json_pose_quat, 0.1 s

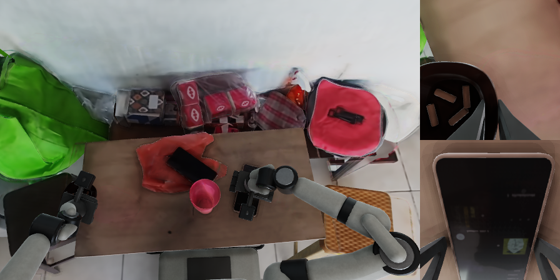R 330 -146 13, 6 -1 -100, 30 95 0, 89. L 299 360 69, 47 -10 -88, -35 -93 -8, 13. Camera 64 -9 1048, 40 -1 -92, -3 -100 -1
{"right": {"position": [0.330, -0.146, 0.013], "rotation": [0.029, 0.152, 0.988, -0.002], "gripper": 0.089}, "left": {"position": [0.299, 0.360, 0.069], "rotation": [0.006, 0.951, -0.184, 0.247], "gripper": 0.013}}

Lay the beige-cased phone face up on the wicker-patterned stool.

{"right": {"position": [0.332, -0.145, 0.013], "rotation": [0.037, 0.148, 0.988, -0.004]}, "left": {"position": [0.308, 0.394, 0.065], "rotation": [0.004, 0.953, -0.176, 0.247], "gripper": 0.000}}
